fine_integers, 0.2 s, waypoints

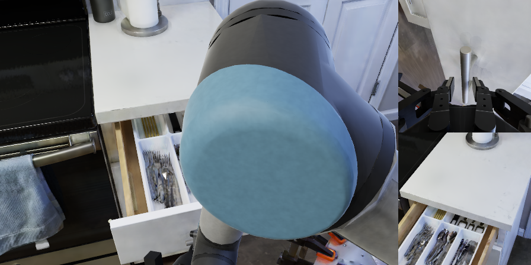R 409 74 -135, 9 -92 -37, 34 -32 88, 29. Camera 199 470 584, 40 -63 -66, -85 -53 0
40891,7382,-13523,19127,3992,-1450,2887

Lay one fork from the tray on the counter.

40796,8903,-12838,19121,3990,-1423,2898
